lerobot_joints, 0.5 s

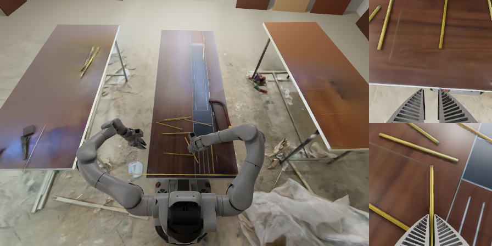R joints 32 -27 -143 -116 144 -8 -34, 510 -55 50, 36 14 -92, 40 -92 1, 5. L joints -24 66 134 -84 -41 3 -59, 508 299 77, 3 -42 -91, -100 -8 1, 25. Camera -179 18 1380, 57 -1 -82, 0 -100 2
{"right_j1.pos": 31.7, "right_j2.pos": -27.3, "right_j3.pos": -142.8, "right_j4.pos": -115.6, "right_j5.pos": 143.5, "right_j6.pos": -8.1, "right_j7.pos": -34.3, "right_grip.pos": 4, "left_j1.pos": -23.6, "left_j2.pos": 65.8, "left_j3.pos": 134.1, "left_j4.pos": -83.8, "left_j5.pos": -41.0, "left_j6.pos": 2.9, "left_j7.pos": -59.3, "left_grip.pos": 21}

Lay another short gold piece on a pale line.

{"right_j1.pos": 33.1, "right_j2.pos": -36.3, "right_j3.pos": -147.5, "right_j4.pos": -127.9, "right_j5.pos": 146.3, "right_j6.pos": 6.0, "right_j7.pos": -43.6, "right_grip.pos": 0, "left_j1.pos": -23.6, "left_j2.pos": 65.8, "left_j3.pos": 134.1, "left_j4.pos": -83.8, "left_j5.pos": -41.0, "left_j6.pos": 2.9, "left_j7.pos": -59.3, "left_grip.pos": 22}
